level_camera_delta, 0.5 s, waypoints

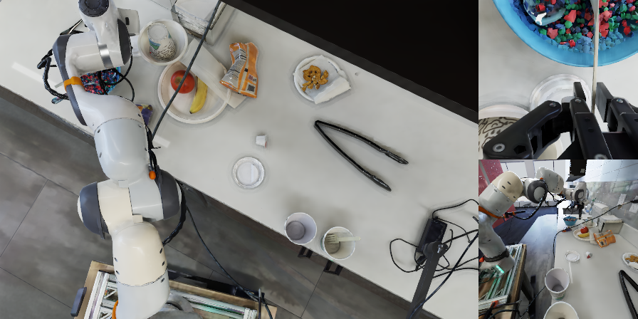R -365 1311 623, -10 98 17, -76 -19 62, 18. Camera 1392, 1 98 20, 100 -1 0

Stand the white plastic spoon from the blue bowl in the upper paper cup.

R498502505502499499482
